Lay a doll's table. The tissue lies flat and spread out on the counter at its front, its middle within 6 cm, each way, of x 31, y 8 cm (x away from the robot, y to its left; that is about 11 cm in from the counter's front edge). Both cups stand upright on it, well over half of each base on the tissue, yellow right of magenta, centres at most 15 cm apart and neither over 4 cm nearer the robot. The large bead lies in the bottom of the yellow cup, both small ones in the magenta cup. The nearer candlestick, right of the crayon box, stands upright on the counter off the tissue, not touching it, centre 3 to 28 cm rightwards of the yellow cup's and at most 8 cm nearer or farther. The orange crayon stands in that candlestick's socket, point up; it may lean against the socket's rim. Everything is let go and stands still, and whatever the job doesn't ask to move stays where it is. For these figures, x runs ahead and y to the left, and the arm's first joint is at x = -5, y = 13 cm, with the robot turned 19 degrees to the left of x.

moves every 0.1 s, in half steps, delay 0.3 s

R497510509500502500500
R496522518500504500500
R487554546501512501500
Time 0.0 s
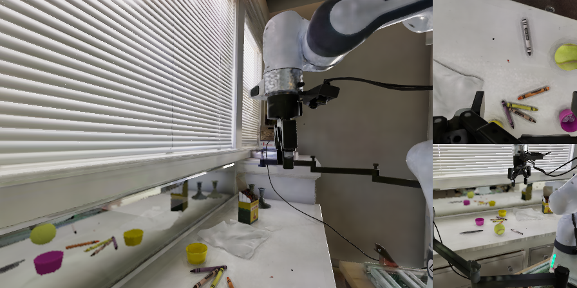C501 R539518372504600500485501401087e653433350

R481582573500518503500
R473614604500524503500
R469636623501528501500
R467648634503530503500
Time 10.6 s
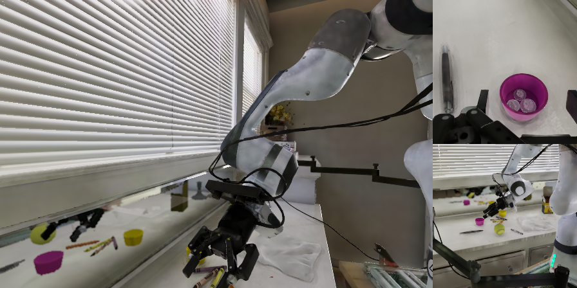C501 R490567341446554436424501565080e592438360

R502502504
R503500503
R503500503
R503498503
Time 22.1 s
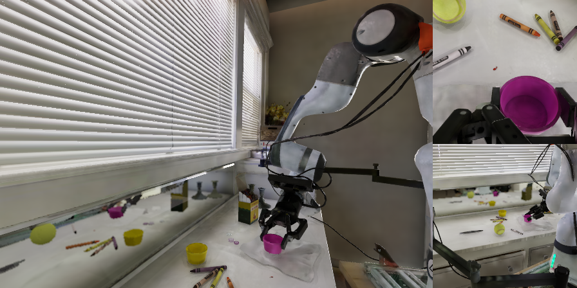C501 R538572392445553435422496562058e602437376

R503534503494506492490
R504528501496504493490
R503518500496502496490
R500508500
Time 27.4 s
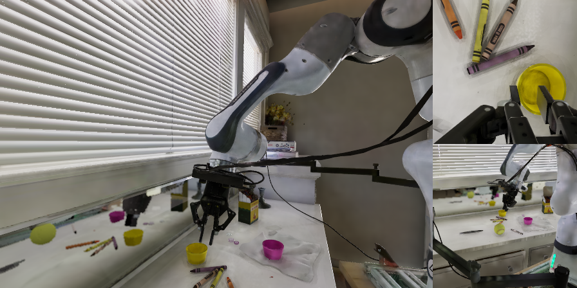C501 R492571390480593470403485518025e588440363

R504496498
R504498498
R506500497
R507502498
R504502498
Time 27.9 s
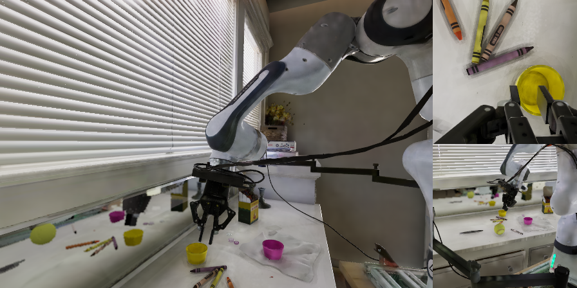C501 R492570390479593469403484518025e589439363

hold
hold
hold
hold
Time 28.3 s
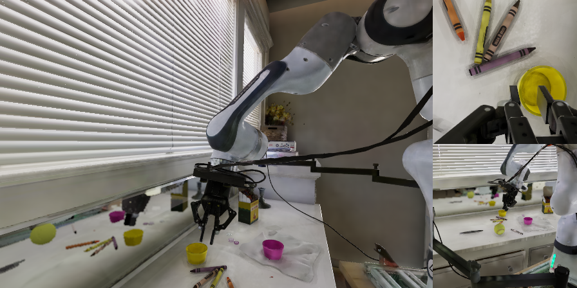C501 R493570390480593469403485518025e589439363

R499512499
R497526497
R496536496
R490546496
R484546499
R483546503
R482538505
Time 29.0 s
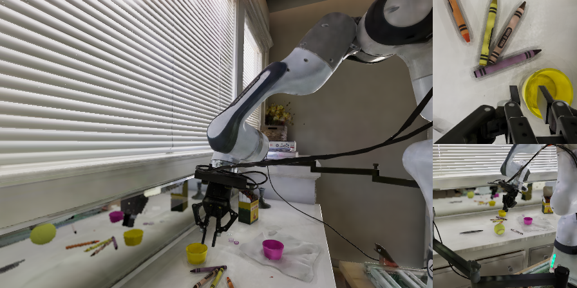C501 R494572389481593468402485517025e589439363

R480532506
R479524508
R480518509
R480514509
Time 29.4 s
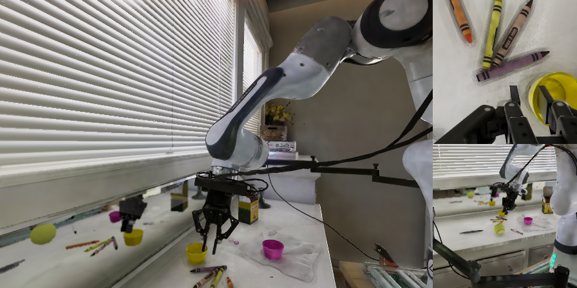C501 R494576388481593468402486516025e587441363

R480514509
R479514508502504504474
R479514508502504504474
R482512508501504501478
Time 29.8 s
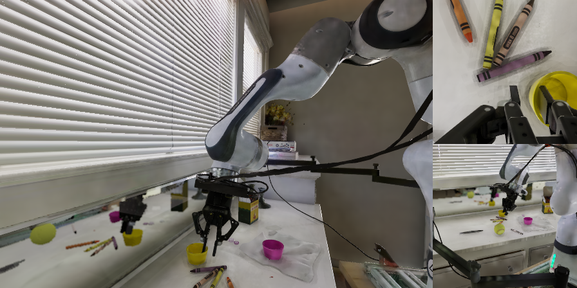C501 R495577388481593468402486516025e586441363

R486510506500502500488
R492492503500500500495
R499478499501500499495
R527462503500500500495
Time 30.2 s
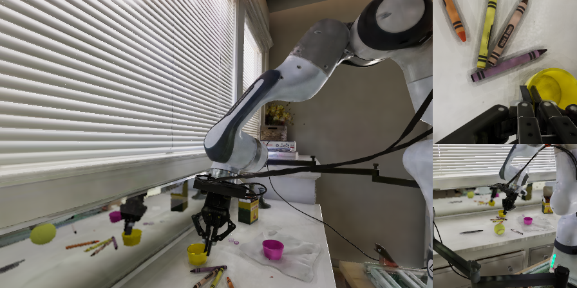C501 R493578388479593469403484518005e585442363

R553446508
R604440527500496500495
R650440540
R685444549499492501495
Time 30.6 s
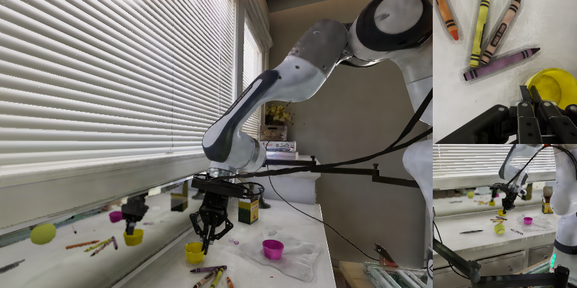C501 R492577389479593469403483518005e586441364

R704448547497490500495
R703452541496490502495
R695456530496490502495
R683460522493488502495
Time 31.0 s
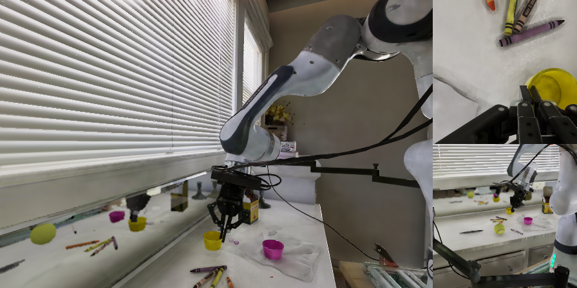C501 R507572399478593471403483517005e596437365

R673466518493488502495
R662474515493490502495
R652484514494490503495
R619508502496492502495
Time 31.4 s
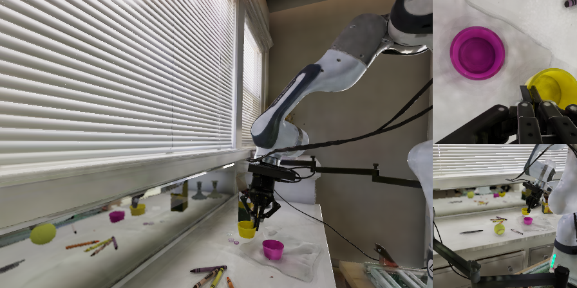C501 R532569409479593471403482514005e613432367

R590528492494492500495
R553540479494492500495
R528546477496494499495
R512542481
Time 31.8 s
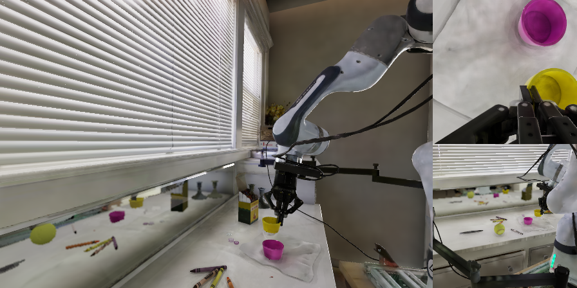C501 R552569416478593470403481512005e624430367

R507538484
R505530486
R505520489
R504510490
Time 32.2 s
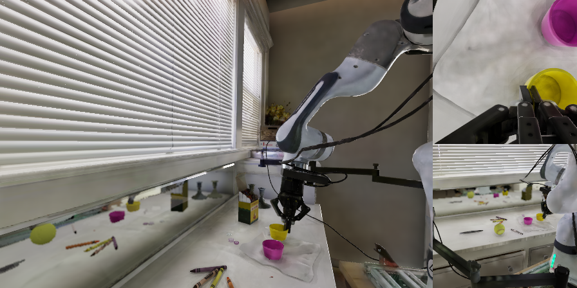C501 R556574414479593468402481510005e622431368

R503504491
R503502491
R503502491
R503502491
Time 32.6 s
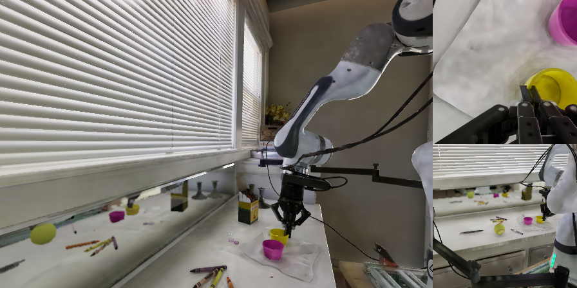C501 R556577414480593468402482510005e618431369

R503502491
R503502491
R503502491
R503502491
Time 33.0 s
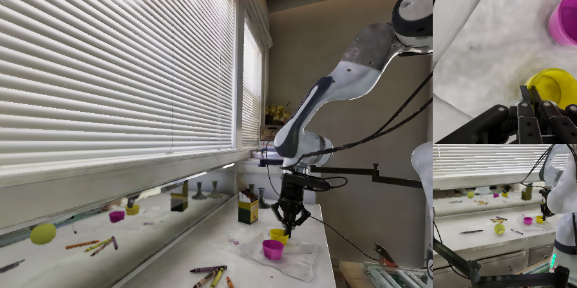C501 R556577414480593468402482510005e618431369

R503502491
R503500491
R503500491
R504500493
R504502493
R503502494
R503502497
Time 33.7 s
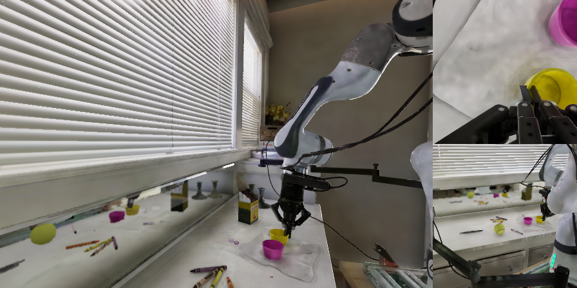C501 R556577414479592468402482510005e618431369

hold
hold
hold
R501502501501500499519
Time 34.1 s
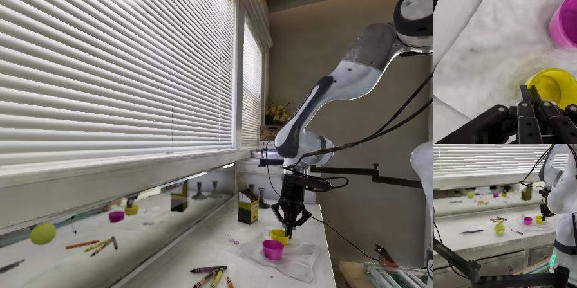C501 R556577413479592468402482510005e619431369

R501502501501500499519
R501500501501500499518
R496496510503500500509
R491492516
R489490514
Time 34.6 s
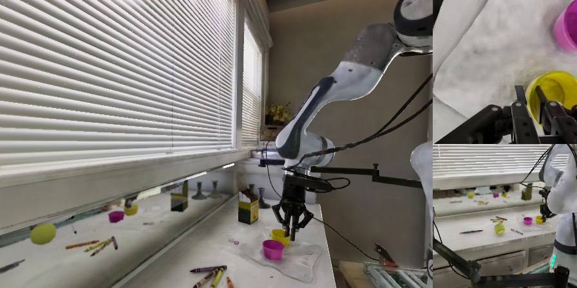C501 R558578411480592467402482510019e619431369

R492490512
R495492509
R497496506
hold
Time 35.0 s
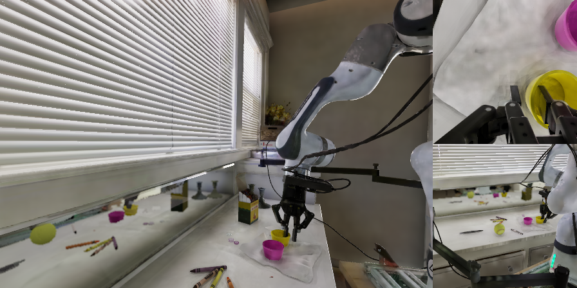C501 R557578412480593468402482510024e619431369

hold
R506488500
R509476503
R511450505
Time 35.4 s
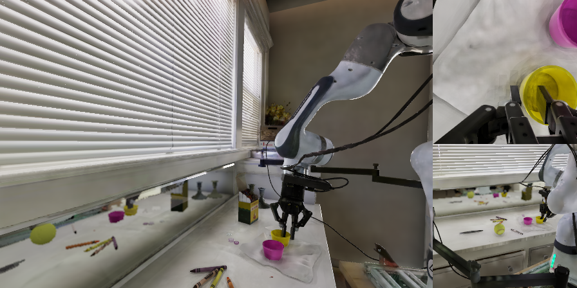C501 R556578413479593469402481509024e619431369

R513424507
R481424512503500500500
R448434517507500498500
R404466520515498492500
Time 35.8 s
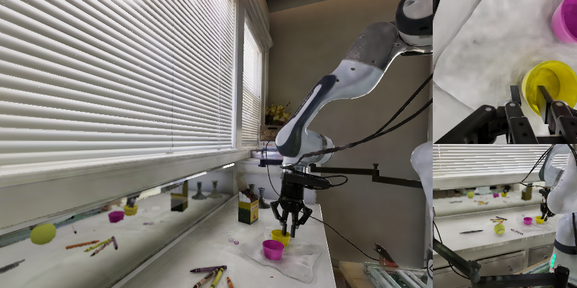C501 R557576415482594470402484509024e621431368

R375496525519496485500
R354524532525494479500
R343546544530494477500
R350556548529494475505
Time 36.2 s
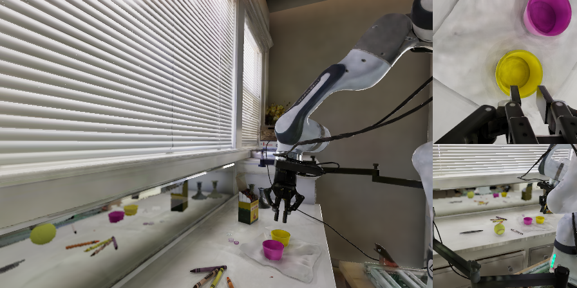C501 R549566418482595475402483508024e624430366

R360558549528494477505
R384550547524496481505
R402542545521498484500
R430530536517498488500
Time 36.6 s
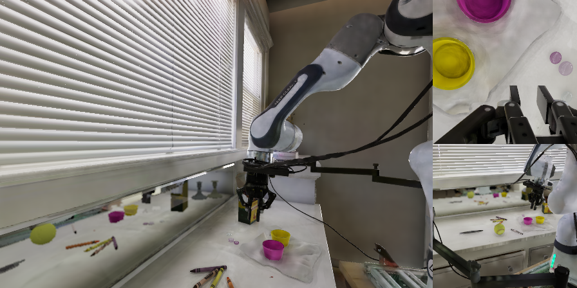C501 R528568422491599488400491503027e608433368

R450522527511498491500
R471514516505500494500
R486510509
R496506504
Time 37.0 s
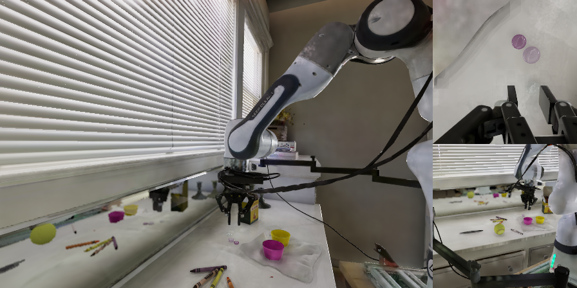C501 R514573427498600498400498501029e592439369

R501504501
R501504501
R503504500
R503504500
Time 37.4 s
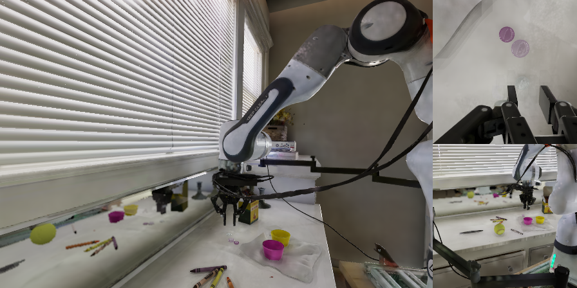C501 R511573428499600500400499501029e589440369

R503504500
hold
hold
hold
hold
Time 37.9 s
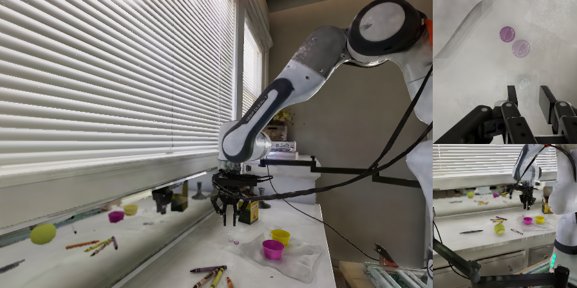C501 R511574428500600500400500501029e589441369

hold
hold
R500512500
R500524500
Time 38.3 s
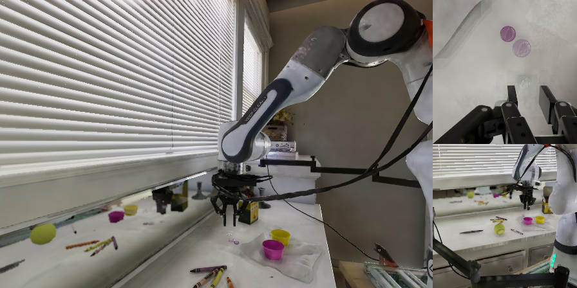C501 R511574429501600500400501501029e588441369

R500538500
R497546500
R493544502
R487540502502500507500
R484530502500500508500
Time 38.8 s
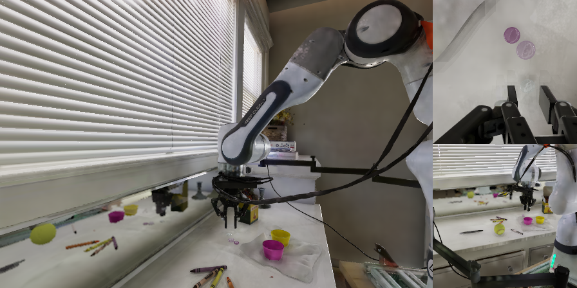C501 R512577428503600500400503501029e587442370

R483524500500500508500
R484516499499500510500
R484512499497498509500
R484508499497498509500
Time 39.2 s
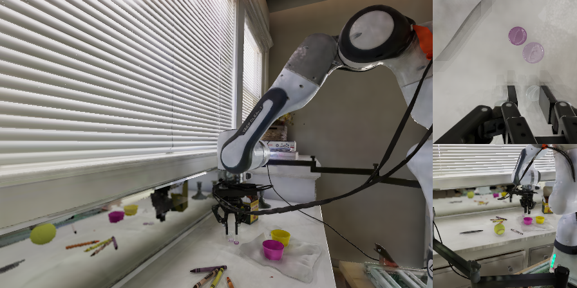C501 R513582429504600501400504501029e584444370

R484506499497498509500
R487506499497498509500
R487506499497498509500
R492506500499500507500
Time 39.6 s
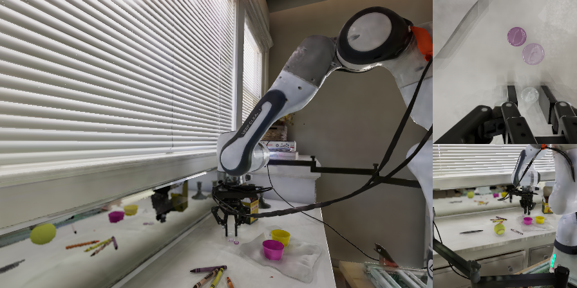C501 R513583429504600501400504501029e583444370

R496504502
R500502500500500503470
R501502499500500500470
R503502497500500500473
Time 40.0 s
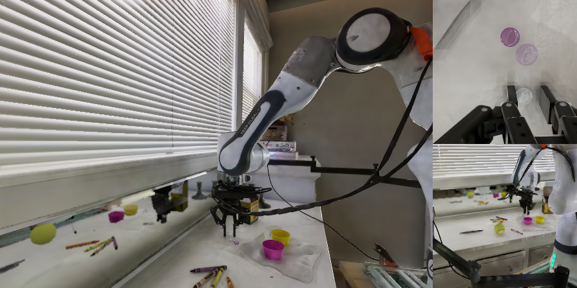C501 R511583429501600500400501501029e583445371

R507496496500500500483
R506484497500500500484
R504470498500500500484
R516452483
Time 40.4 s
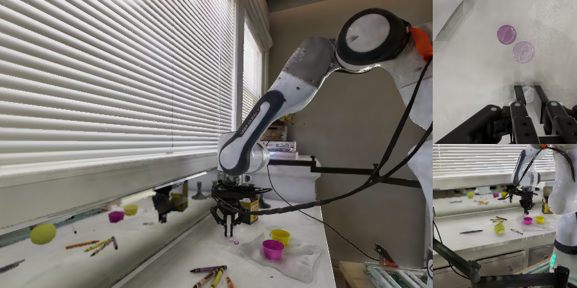C501 R511583429500600500400500501016e583444371

R530436468
R562432432
R595434397
R618440372
R628446359
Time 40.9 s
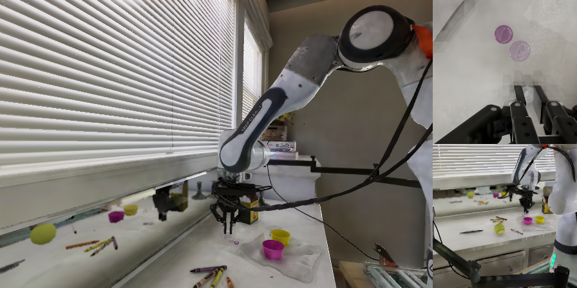C501 R510580429498600500400498500016e586443370

R625452365
R618458375
R600464394
R585468410
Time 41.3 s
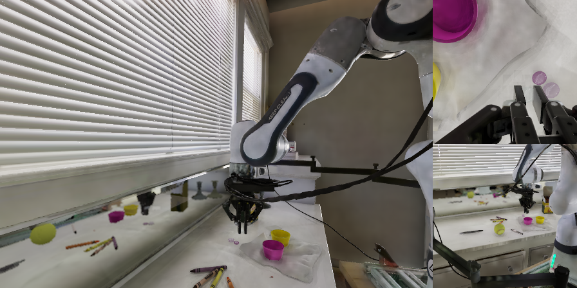C501 R523574414501600500400501500016e600435366

R562474432
R545480452
R530484471
R522488485
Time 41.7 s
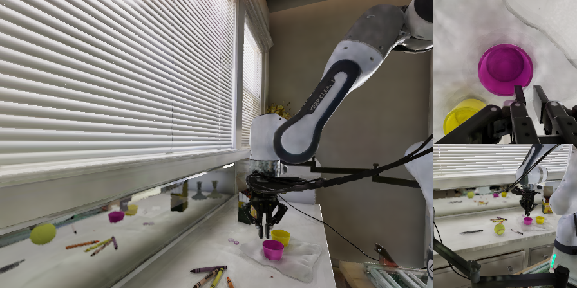C501 R535571399501600499400501500016e617430363

R515492492
R513492495
R511494497
R511494497
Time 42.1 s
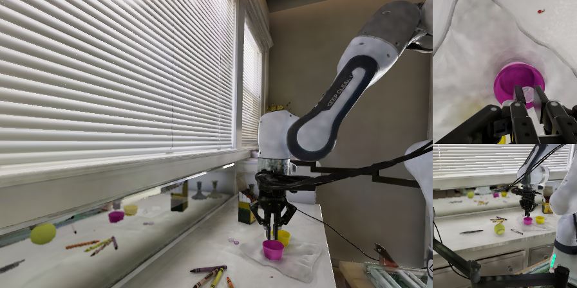C501 R539569395500600499400500500016e624430362

R510494498
R508494497
R504496498
hold
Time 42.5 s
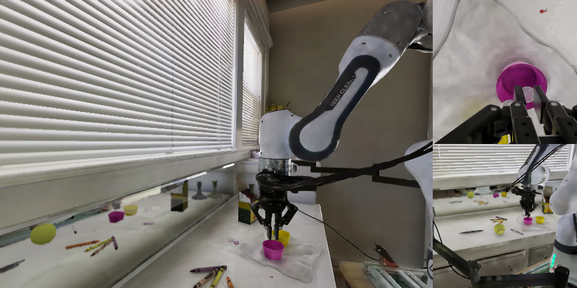C501 R539569395500600500400500500016e625430362

hold
hold
hold
hold
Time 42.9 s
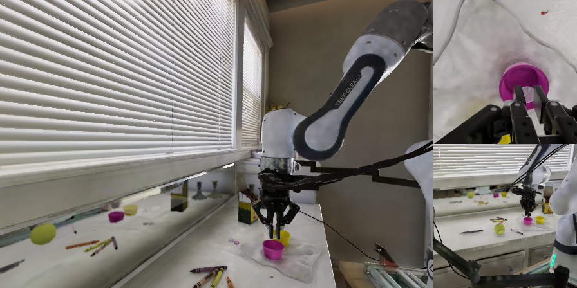C501 R540568394499600500400499501016e627430362

hold
hold
hold
hold
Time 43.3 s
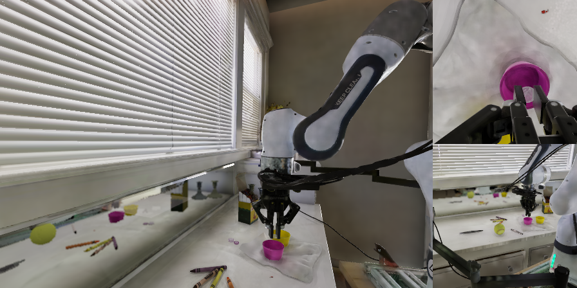C501 R540568394499600500400499501016e627430362

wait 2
R499516499
R496530496
R496540496500500497514
R493544499500500500506
R493520499500500500506
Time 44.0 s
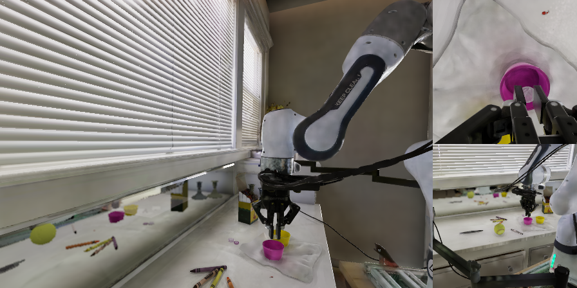C501 R541569394500600500400500501016e627430362

R496494499
R486458503499496504500
R480432509499490504500
R458440529497470503500
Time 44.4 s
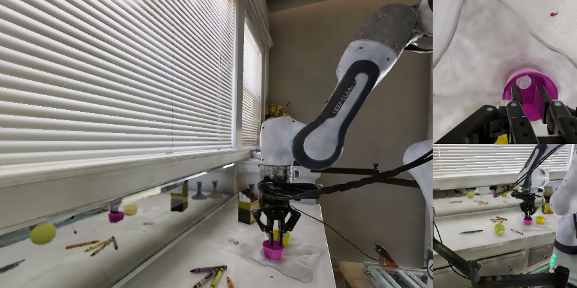C501 R541573394502600501400502500021e622430363

R439458550499454501500
R417492570497434500507
R402524583497422497507
R396544584497420494507
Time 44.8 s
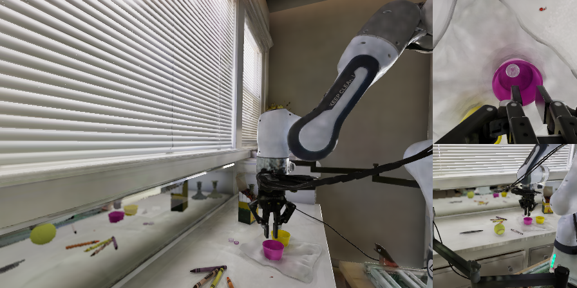C501 R537567396500600501400500492022e623430363

R393554584498424493500
R403552571500434494500
R415546560498444496500
R436534544497458497500
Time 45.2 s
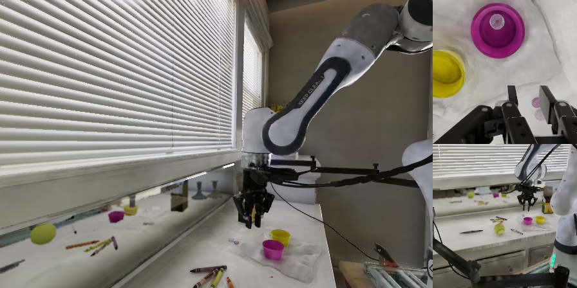C501 R526567408498600501410499457030e612431364

R454524531496470499500
R469512515496484499500
R479506502494492500500
R486502495493496502500
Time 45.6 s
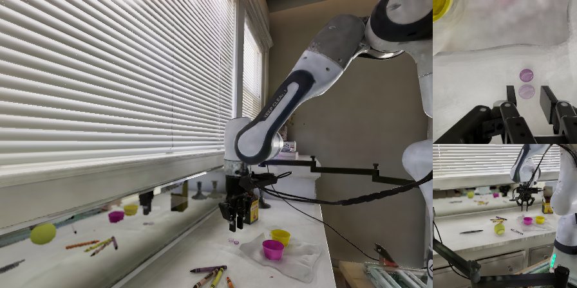C501 R515573417500600502425502434031e596436365

R490500490493498502500
R493500490493498502500
R493500490493500502500
R493500493
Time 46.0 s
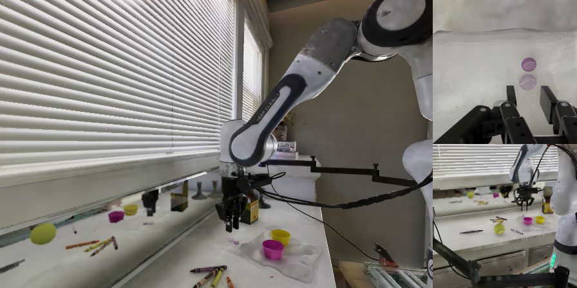C501 R513574419501600503429503430031e592438366

R496502496
hold
hold
hold
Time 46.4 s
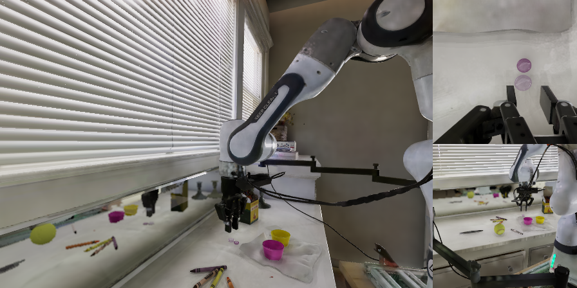C501 R512574418500600501429501430031e592438366

hold
hold
hold
hold
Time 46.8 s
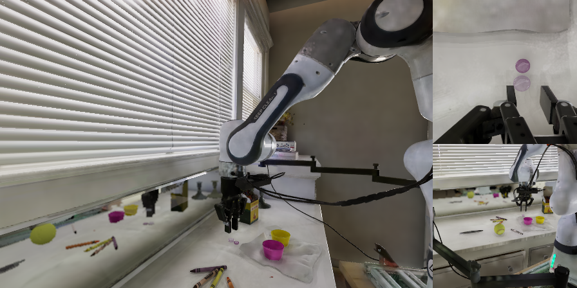C501 R512574418500600500429500430031e592438366

R501510501
R501522501
R500536503
R499546504
R496544507
R495538509
R492528509
